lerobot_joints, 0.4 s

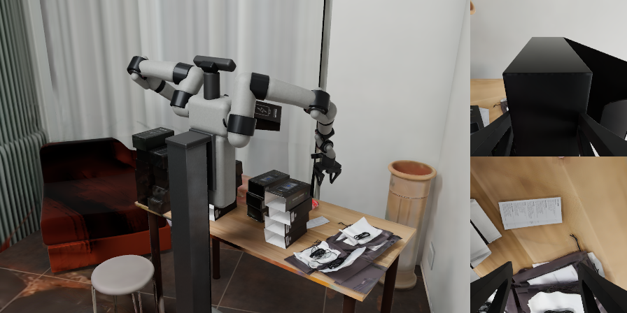R joints -72 39 -92 -74 44 36 -32, 459 -232 205, 7 9 -99, 89 -46 2, 59. L joints -63 100 -89 -130 112 -1 -45, 348 154 465, 57 -82 -4, -45 -35 82, 52. Camera -1144 -1067 969, 72 61 -34, 65 -76 0
{"right_j1.pos": -71.6, "right_j2.pos": 38.8, "right_j3.pos": -92.3, "right_j4.pos": -74.3, "right_j5.pos": 44.1, "right_j6.pos": 35.9, "right_j7.pos": -32.3, "right_grip.pos": 65, "left_j1.pos": -63.3, "left_j2.pos": 100.2, "left_j3.pos": -89.3, "left_j4.pos": -129.8, "left_j5.pos": 111.5, "left_j6.pos": -0.8, "left_j7.pos": -45.1, "left_grip.pos": 58}

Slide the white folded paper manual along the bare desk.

{"right_j1.pos": -71.5, "right_j2.pos": 38.6, "right_j3.pos": -92.2, "right_j4.pos": -74.1, "right_j5.pos": 44.3, "right_j6.pos": 36.6, "right_j7.pos": -32.8, "right_grip.pos": 67, "left_j1.pos": -63.3, "left_j2.pos": 100.2, "left_j3.pos": -89.3, "left_j4.pos": -129.8, "left_j5.pos": 111.5, "left_j6.pos": -0.8, "left_j7.pos": -45.1, "left_grip.pos": 50}
